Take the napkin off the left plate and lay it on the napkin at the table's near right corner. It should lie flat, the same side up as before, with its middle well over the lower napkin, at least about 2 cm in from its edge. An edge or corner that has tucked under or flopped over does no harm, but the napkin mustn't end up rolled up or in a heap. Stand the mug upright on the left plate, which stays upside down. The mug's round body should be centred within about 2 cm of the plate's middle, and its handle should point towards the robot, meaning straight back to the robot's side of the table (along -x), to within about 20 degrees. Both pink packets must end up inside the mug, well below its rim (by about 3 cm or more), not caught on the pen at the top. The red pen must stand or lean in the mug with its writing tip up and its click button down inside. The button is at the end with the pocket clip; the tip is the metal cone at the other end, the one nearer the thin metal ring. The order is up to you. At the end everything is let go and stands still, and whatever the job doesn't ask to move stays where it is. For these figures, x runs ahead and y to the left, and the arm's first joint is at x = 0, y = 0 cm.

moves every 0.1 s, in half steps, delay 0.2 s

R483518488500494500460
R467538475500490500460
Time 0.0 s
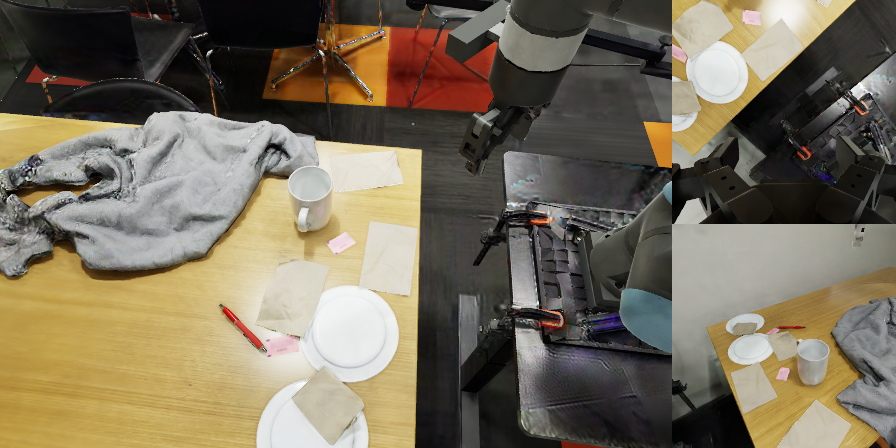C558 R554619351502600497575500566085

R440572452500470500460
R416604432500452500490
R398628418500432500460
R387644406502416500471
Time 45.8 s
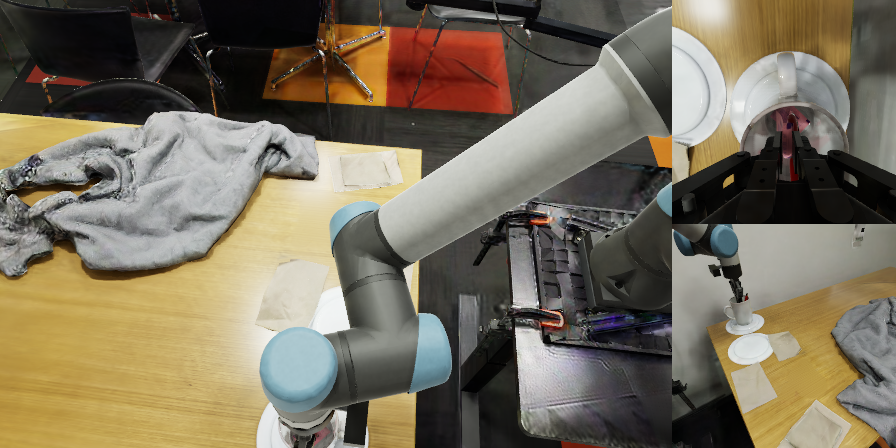C558 R492688281500600500487500401009

R498496500
R498496500
R498496500
hold
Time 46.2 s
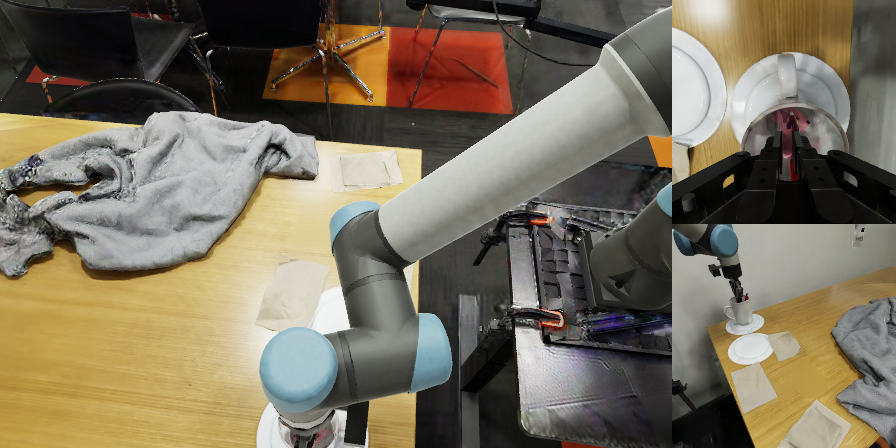C558 R493688281500600500487500401009

hold
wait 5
R500502500500500500514
R500502500500500500512
R500482500500500500512
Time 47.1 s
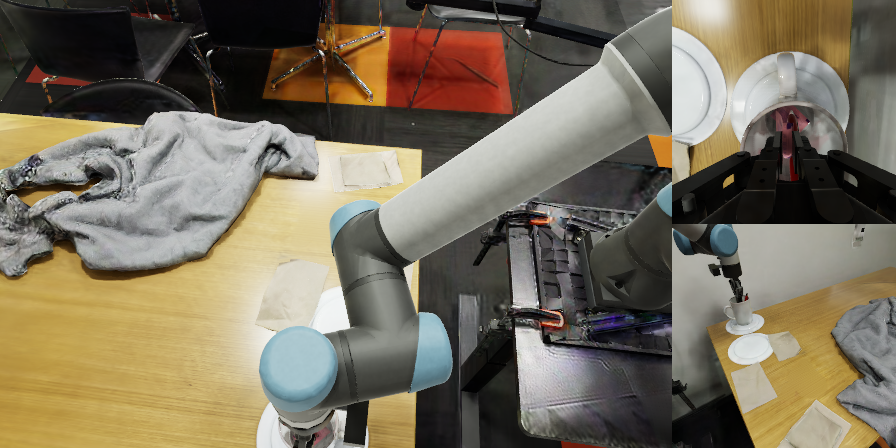C558 R492688281500600500487500401009

R500464500500500500512
R500426500500500500509
R500394500
R500378500
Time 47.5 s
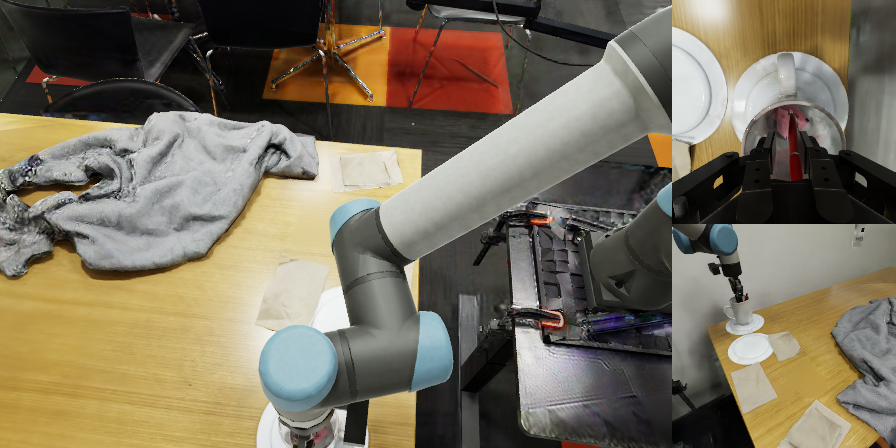C558 R492685281500600500487500401021

R500370500
R502388500
R502406500
R502436500
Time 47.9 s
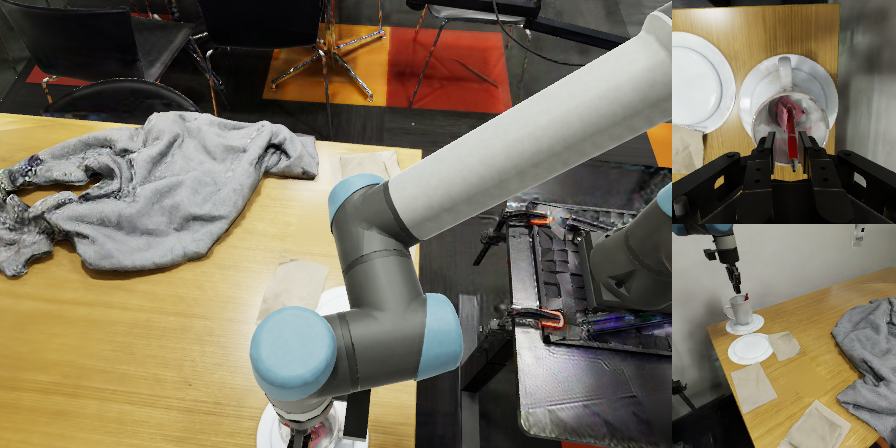C558 R492671281500600500487500401021

R502462500
R502480500
R502490500
R500496500
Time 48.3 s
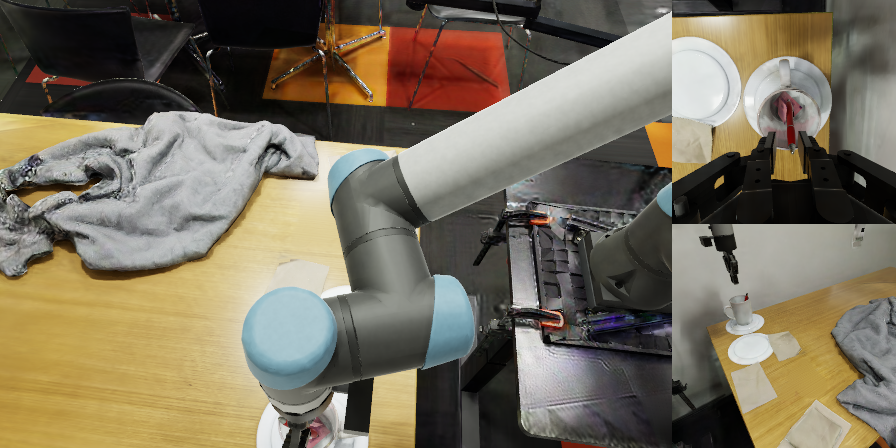C558 R492664281500600500487500401021

hold
hold
hold
hold
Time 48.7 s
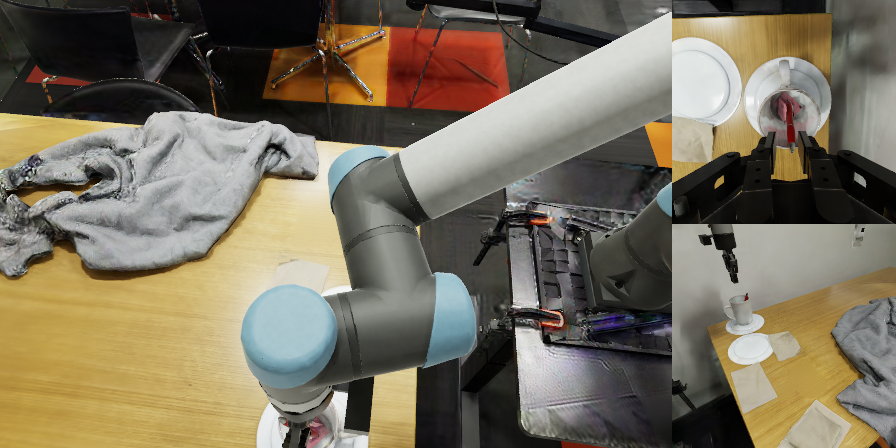C558 R492663281500600500487500401021

hold
hold
hold
hold
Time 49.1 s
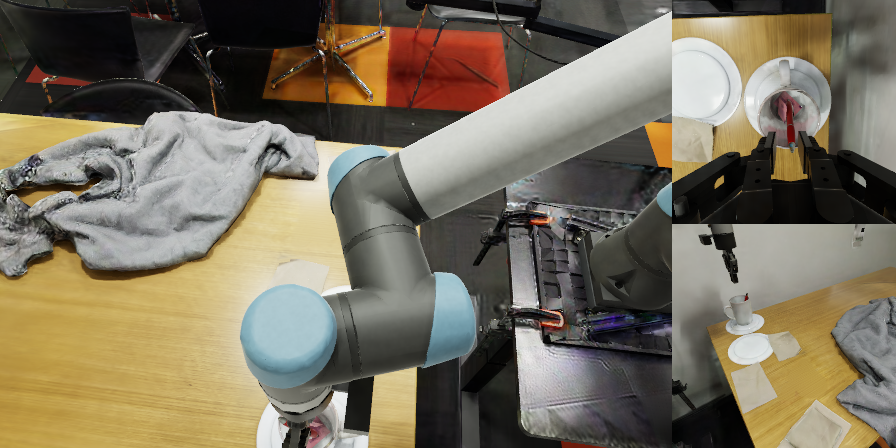C558 R492663281500600500487500401021

hold
hold
hold
hold
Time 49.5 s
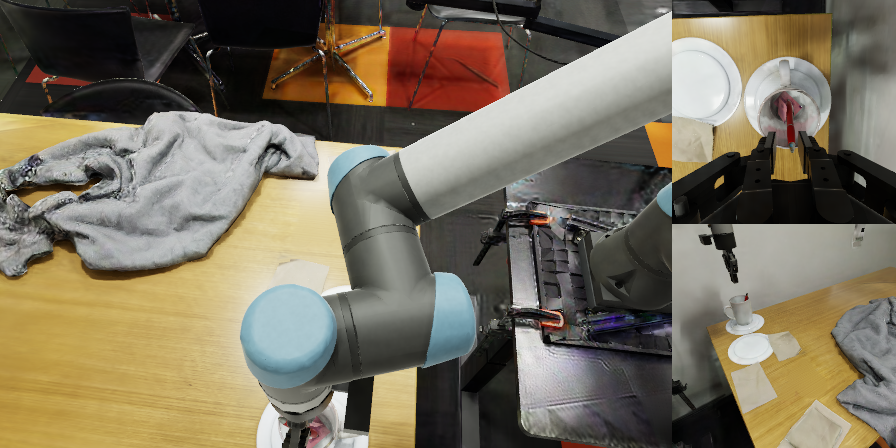C558 R492663281500600500487500401021

hold
hold
hold
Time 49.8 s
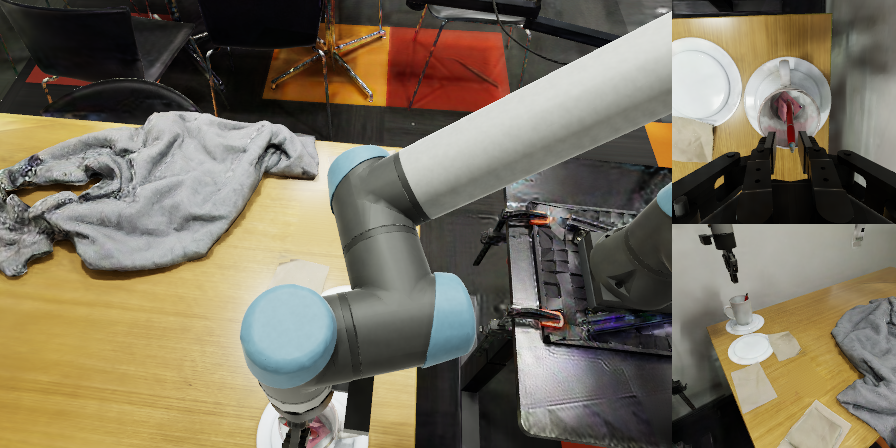C558 R492663281500600500487500401021

hold
hold
hold
hold
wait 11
done
